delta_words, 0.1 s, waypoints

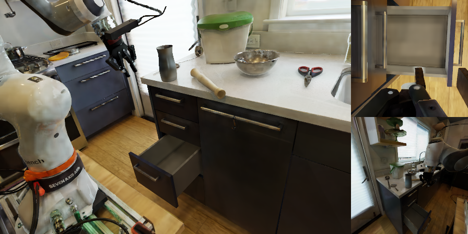R -223 263 857, 29 96 -1, -63 18 -76, 38. Camera 374, -7 51 86, 99 13 0

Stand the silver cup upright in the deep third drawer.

R right 20 up 60 away 40 tipaway 2 ccw 1 tipleft 3 close 1
